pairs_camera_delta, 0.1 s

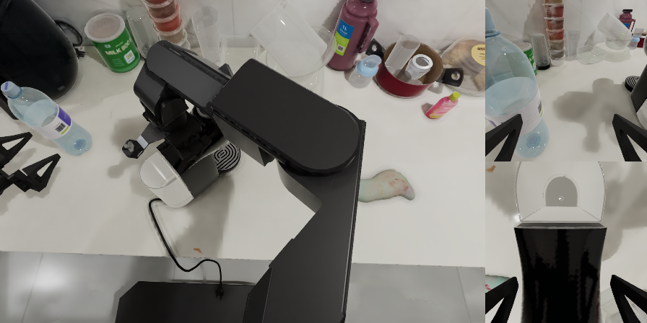R -132 -47 610, 3 37 93, -68 -68 29, 99. L -472 -33 643, 56 -67 49, 83 51 -24, 98. Camera 761, -2 -39 -92

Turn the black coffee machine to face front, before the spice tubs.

R: position x=+1 y=+13 z=+23 rotation rx=-1.9 ry=+0.1 rz=+0.6 grip=+1 | L: position x=+0 y=+0 z=+0 rotation rx=+0.1 ry=+0.0 rz=+0.0 grip=+2
